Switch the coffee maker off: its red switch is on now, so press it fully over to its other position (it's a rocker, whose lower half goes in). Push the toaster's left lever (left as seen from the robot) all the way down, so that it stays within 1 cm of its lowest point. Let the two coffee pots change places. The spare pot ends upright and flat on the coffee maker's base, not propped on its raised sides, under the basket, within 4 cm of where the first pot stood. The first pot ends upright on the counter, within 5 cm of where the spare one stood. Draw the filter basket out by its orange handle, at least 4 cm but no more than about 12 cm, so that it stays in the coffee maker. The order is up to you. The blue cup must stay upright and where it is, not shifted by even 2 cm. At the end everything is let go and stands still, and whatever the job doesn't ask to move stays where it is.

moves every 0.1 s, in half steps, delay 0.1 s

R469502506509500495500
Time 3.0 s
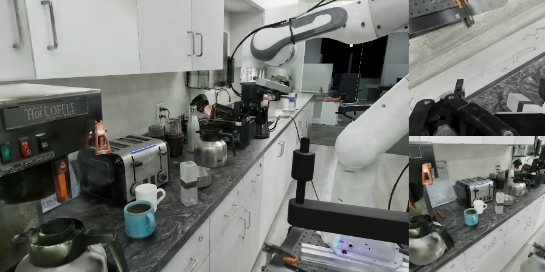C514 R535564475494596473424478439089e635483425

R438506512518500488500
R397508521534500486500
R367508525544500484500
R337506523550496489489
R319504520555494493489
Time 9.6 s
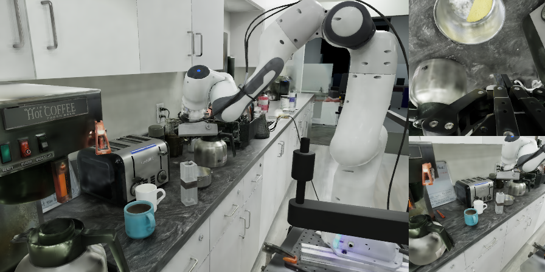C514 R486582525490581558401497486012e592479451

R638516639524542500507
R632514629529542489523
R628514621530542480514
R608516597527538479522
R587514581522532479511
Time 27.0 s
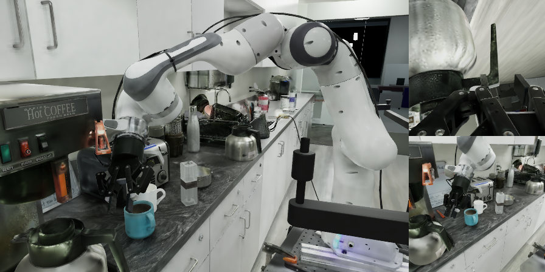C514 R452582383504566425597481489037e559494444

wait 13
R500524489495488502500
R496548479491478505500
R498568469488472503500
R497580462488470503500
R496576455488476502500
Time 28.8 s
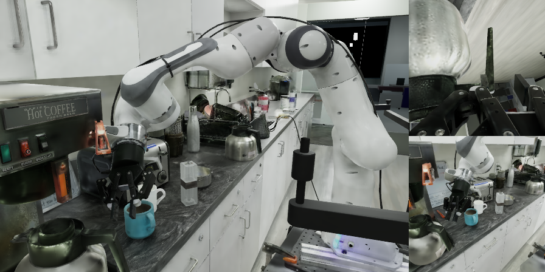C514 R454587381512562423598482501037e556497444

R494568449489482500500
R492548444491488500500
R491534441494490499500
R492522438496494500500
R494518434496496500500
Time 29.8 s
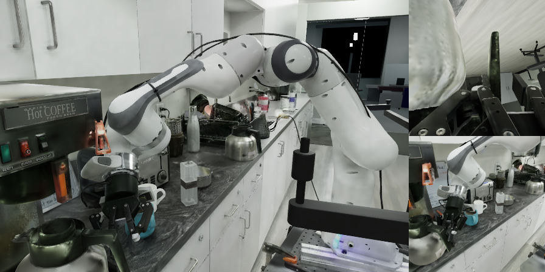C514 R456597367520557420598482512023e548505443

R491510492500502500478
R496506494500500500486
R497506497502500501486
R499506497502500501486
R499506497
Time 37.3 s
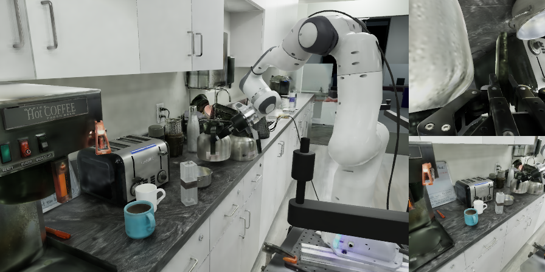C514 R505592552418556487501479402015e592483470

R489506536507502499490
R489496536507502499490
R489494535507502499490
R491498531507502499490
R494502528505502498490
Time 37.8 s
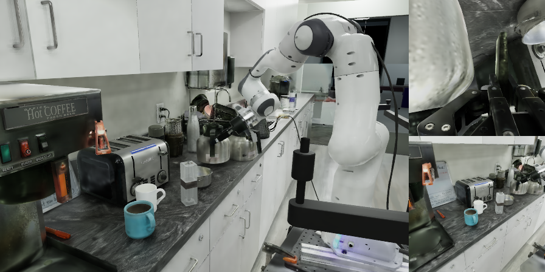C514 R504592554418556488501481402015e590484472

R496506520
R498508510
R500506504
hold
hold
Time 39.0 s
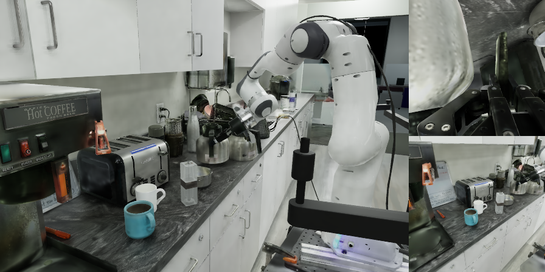C514 R503596557418557490500483402015e588486475

R502542496
R500528496
R499514497
R500514496500500500516
R501514494498500499516
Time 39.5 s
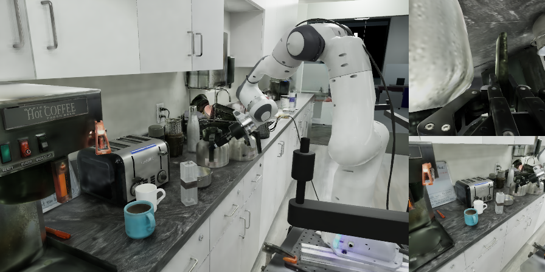C514 R503600558418556490500483401015e586487477

R501514494499500497516
R506522485495500496507
R511528481493500495500
R511528481493500495500
R509526484493500495500
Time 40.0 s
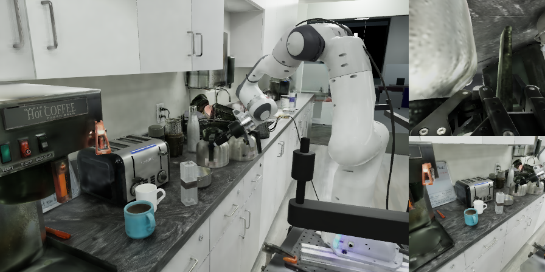C514 R503599558417556491500484401031e586487477

R507518490
R504510495
R503504499
hold
R527494499
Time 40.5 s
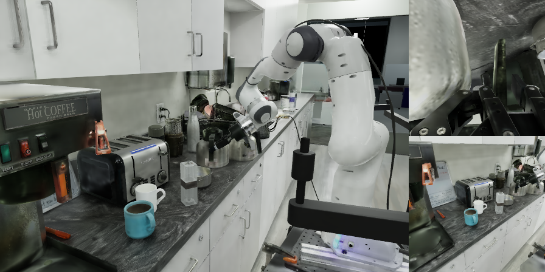C514 R503602557418557490500482402031e586487477

R551488498
R580476502498500499500
R598464505496500500500
R612442514486496496500
R618430520481492494500
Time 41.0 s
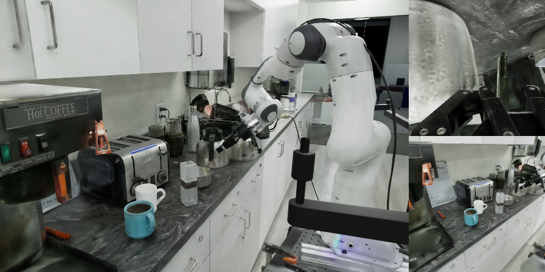C514 R516601559421560489499481402031e590486477

R626414542486480487500
R632406564493468482500
R638410588505456478500
R644420606517446477500
R642448616521438481500
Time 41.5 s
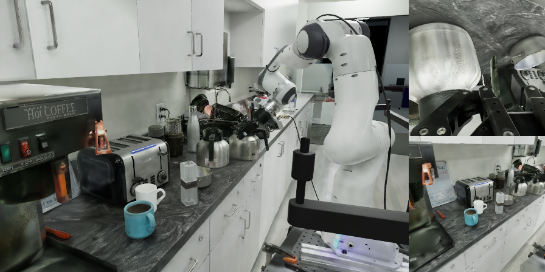C514 R543585570433569475514479403031e597487481

R639474621523434486500
R621500607517438501507
R607516595510442513507
R591536568500454520508
R577548549494466524500
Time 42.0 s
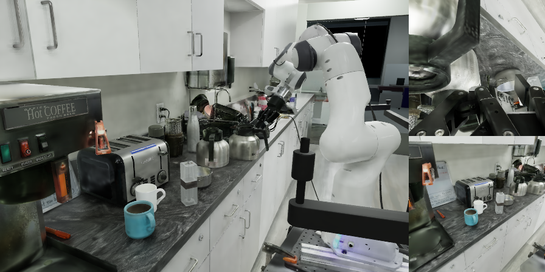C514 R568582587443574464544490411039e599497496

R544536530494476519500
R514518519495484515500
R491500516500488511500
R482490512500490509500
R481486509501492507500
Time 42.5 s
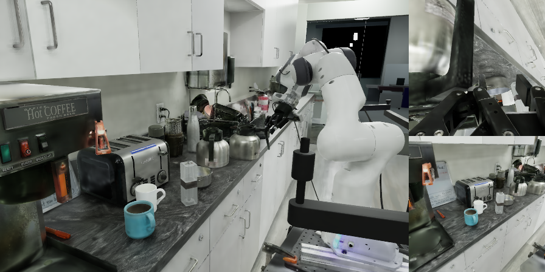C514 R576588590442569457551489414041e602507507

R485488504500494509500
R488492502501496507500
R496498500
R500500500
hold
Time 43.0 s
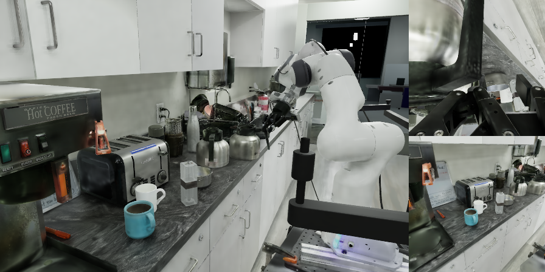C514 R573587591441568456553492416041e602508508

hold
hold
hold
hold
hold
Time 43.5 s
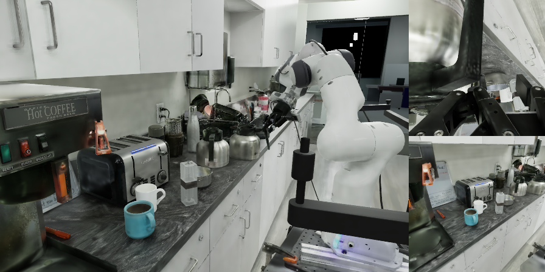C514 R574586591441567456553492416041e602507507

hold
R495472482
R490446467498504499500
R482420455499512493500
R476402446500520485500
R468400443500534474500
R467406446501544463500
R468416449501552457500
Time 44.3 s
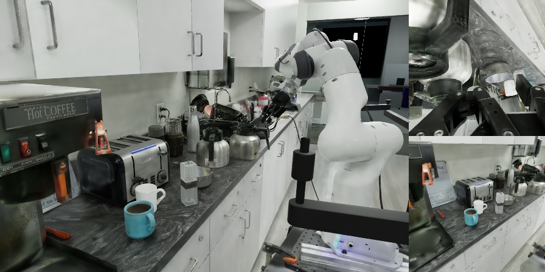C514 R570570587442572463543488410041e601498497

R468424449501554457500
R475440452504560460500
R482454457505564463500
R492474464508568466500
R499486467509570469500
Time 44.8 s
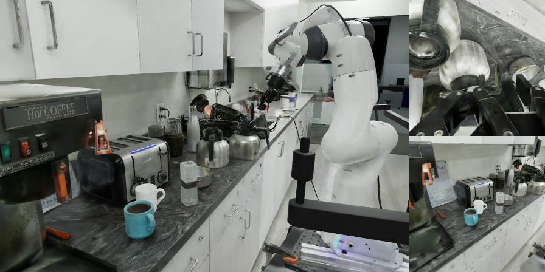C514 R564557584453587483505483402041e601484478

R507496473512568472500
R510502476513568475500
R511508479512566477500
R511510479514564478500
R511512481513562480500
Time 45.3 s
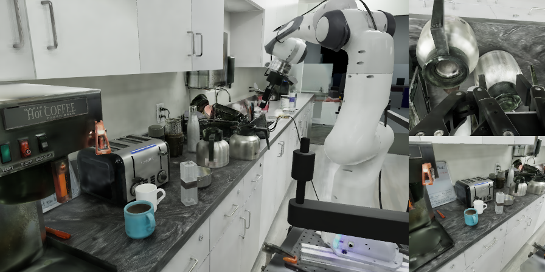C514 R567556584466594505461491408041e606479463

R508512482514560482500
R508516482515558485500
R507518483516558487500
R506522485517558490500
R507526488518558495500
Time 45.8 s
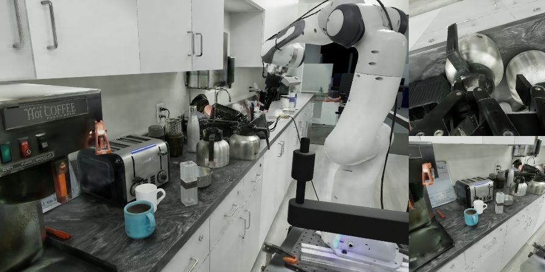C514 R569559584481596521429501429041e610477456

R508528491520558498500
R508532491522556499500
R507532490526552500500
R502532490527548503500
R500532489527542503500
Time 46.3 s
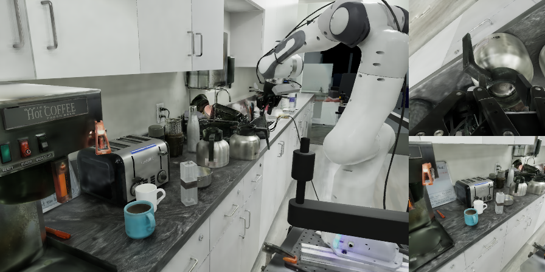C514 R571566586493593535409509460041e610477454

R498530488526538505500
R497528488526534505500
R494526489526532505500
R492524488526526505500
R490524489524522504500
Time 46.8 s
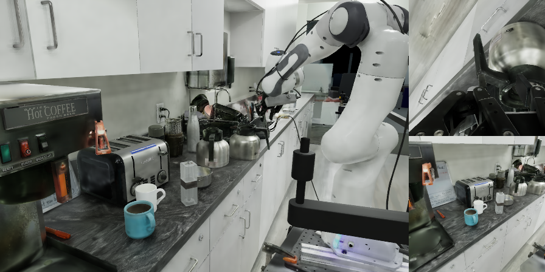C514 R573572587503588548402512485041e609477453

R488526488523516501500
R487528490522512501500
R483520488514506502500
R479514489510500502500
R479506489507496503500
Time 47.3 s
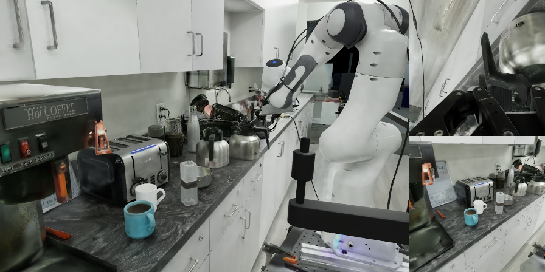C514 R575576587510583555401514497041e608477453

R479502489506494502500
R479502489506494502500
R479502489506494502500
R481502488504496502500
R490502489
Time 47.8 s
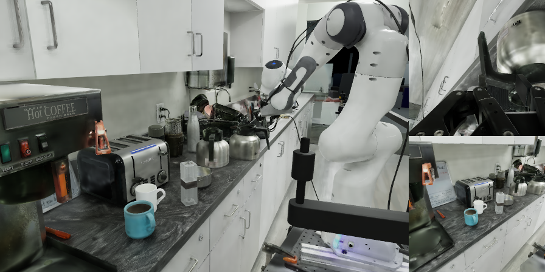C514 R572577587508582557401513496041e608477453

R496498494
R502494496
R503494497
R503494497
R502496496
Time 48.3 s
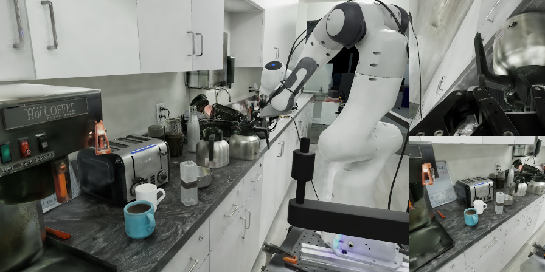C514 R572577586508581558401513495041e608477453

hold
hold
hold
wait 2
R500516509502506501500
R501532518506514501500
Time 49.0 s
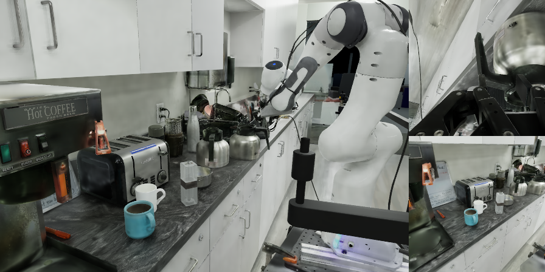C514 R572576586508581558401512496041e608477453

R503550523508520501500
R503566528509520500500
R504574537509520500500
R502574545510520498500
R506574553511522496500
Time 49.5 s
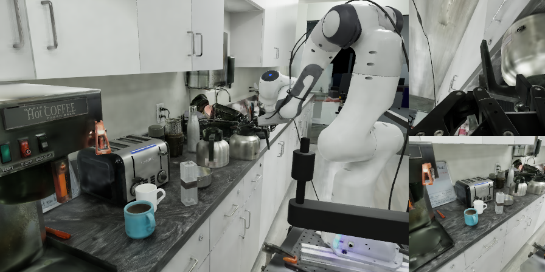C514 R574586586515577562401513508041e606478459

R508572556511522494500
R509568559512520492500
R509562560512518492500
R505552563509512493500
R500542565509508493500
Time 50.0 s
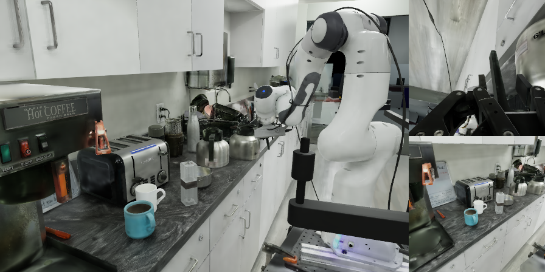C514 R578597592525572565403515520041e602481470

R501532568509504495500
R503526569509502495500
R509522569507502494500
R514520567507502494500
R512516553504502495500
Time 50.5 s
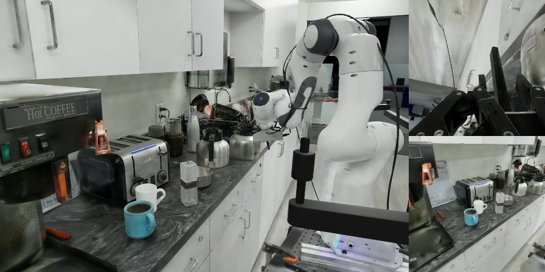C514 R579600600527569567404516521041e600484477

R507514540
R501512529502502496460
R499510522501502498460
R500510520501502498463
R499510517501500498474
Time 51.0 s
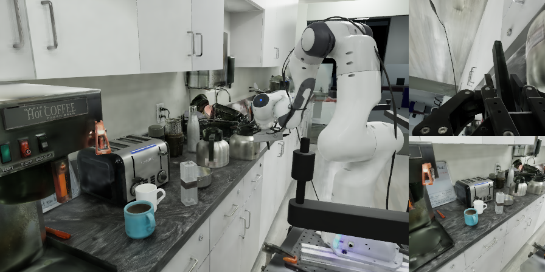C514 R580601604527568568404517522017e600485480

R501510513501500498484
R495508507500500500486
R495508502499502502486
R496508500499502502486
R496508500
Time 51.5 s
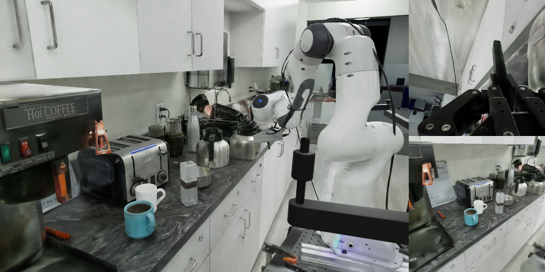C514 R581601605528567569404518522014e599486481

R496508500
R496508498
R494508498
R494488498
R495468496
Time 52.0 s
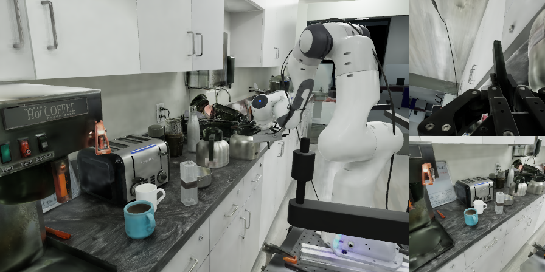C514 R581601606529567569404518523014e599486481

R495468496
R495468496
R497468497
R497468497
R497468497
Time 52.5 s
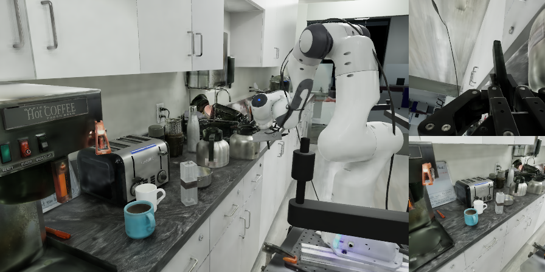C514 R580601605529568567404518523014e599486481

R497470497
R499472497
R501476498
R504484495
R504492495
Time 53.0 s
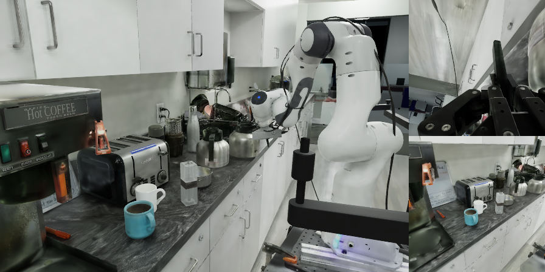C514 R580597606528567568404518523014e599485480

R504500495
R503504499
R502504501
R503504503
R502502505
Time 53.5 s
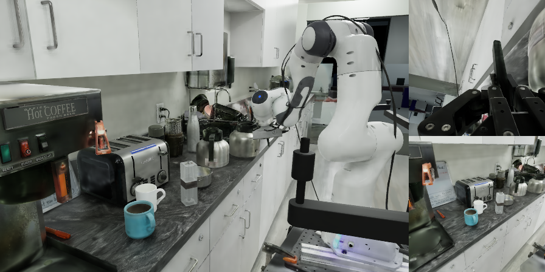C514 R580597605529568568404518523014e600484478

R500502504
R500502504
R498502504
R497502503
R497502503
R502478481
R509456460501498498490
R516428428
R521406400
R527390368
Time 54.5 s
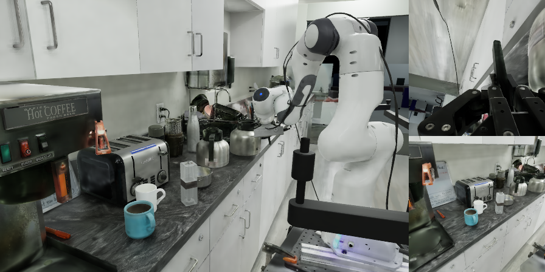C514 R581591600528568568404518522014e603482470

R528382344501496498490
R520380328502492496490
R511382319500488496490
R482392324501478494490
R460400332501468494490
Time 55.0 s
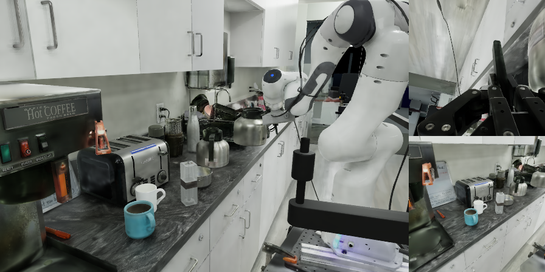C514 R582571576523568569403517516014e613478440

R428412349502458496490
R404420365502450496490
R379428382501442498490
R362432396499438497490
R343438404498434499490
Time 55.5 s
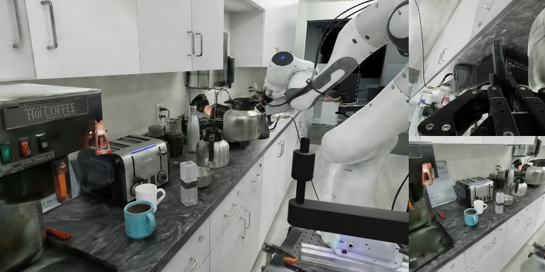C514 R562556553500568574403519483014e628483417

R329442411498432499490
R318448408500432500490
R310452406499432502490
R308458399499436502490
R306462394499440502490
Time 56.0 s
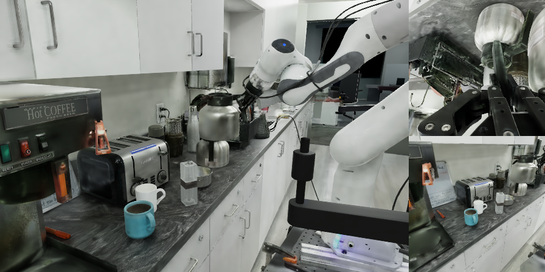C514 R530548533470568567419519444014e638485420

R309476382499446502490
R309488372497450501490
R316502357497456501490
R321512346497460501490
R333524336497466501490
